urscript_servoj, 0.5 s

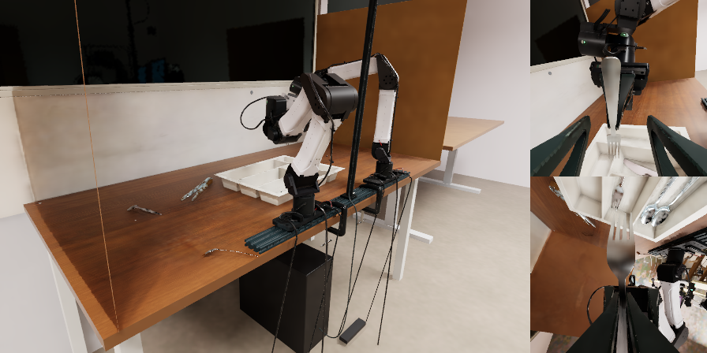R joints 22 89 78 -55 -53 99, 269 1 251, -8 83 -55, -93 -26 -26, 9. L joints -18 59 19 47 51 10, 240 38 274, 36 -93 7, -90 -37 -24, 61. Camera -530 913 428, 69 -66 -31, -69 -72 0
servoj([0.3789, 1.5541, 1.3566, -0.9675, -0.9176, 1.7232]) # right
rq_move(232) # right
servoj([-0.3086, 1.0352, 0.3386, 0.8155, 0.8964, 0.1764]) # left
rq_move(89) # left

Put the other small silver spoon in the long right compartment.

servoj([0.3807, 1.5473, 1.3547, -0.9636, -0.9240, 1.7280]) # right
rq_move(255) # right
servoj([-0.3738, 1.1131, 0.3819, 0.8391, 0.8062, 0.1904]) # left
rq_move(87) # left
